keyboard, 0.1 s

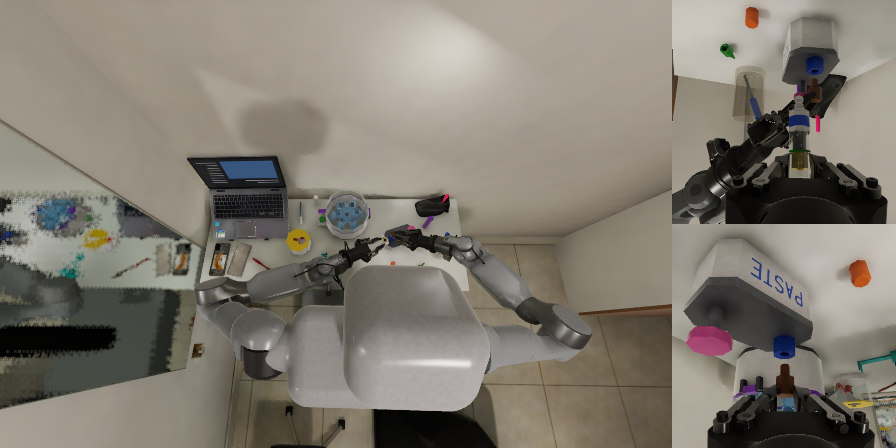R 226 1168 398, -74 54 41, -49 -1 -87, 19. L 167 1075 339, 84 31 45, -48 0 88, 24. Camera 1296, -2 93 36, 100 2 0

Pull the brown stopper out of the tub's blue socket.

R> d1 f2 w1 x19 L> x24
